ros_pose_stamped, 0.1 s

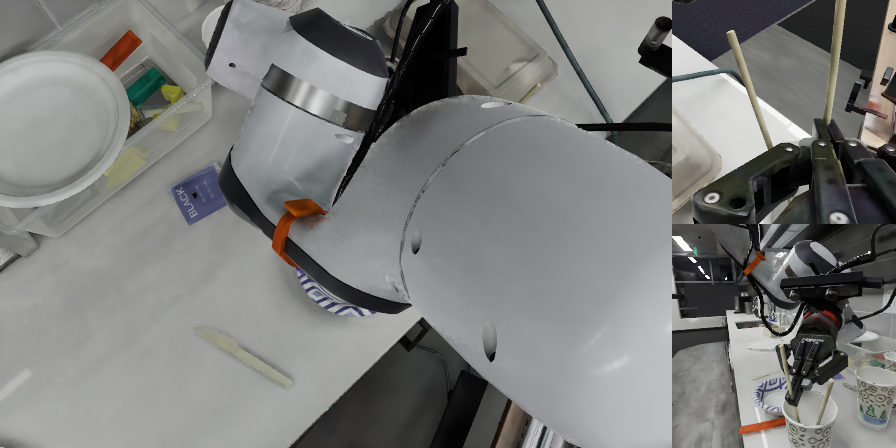R 289 -370 146, -78 -30 -54, -35 94 -1, 5. Camera 319 -20 768, 15 -29 -95, -90 -44 0
pose: {position: {x: 0.2894, y: -0.3704, z: 0.1459}, orientation: {x: 0.155, y: -0.865, z: 0.088, w: 0.469}}
gripper: {position: 0.0046}

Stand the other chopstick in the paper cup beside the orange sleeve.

pose: {position: {x: 0.2899, y: -0.3700, z: 0.1452}, orientation: {x: 0.151, y: -0.865, z: 0.084, w: 0.472}}
gripper: {position: 0.0001}
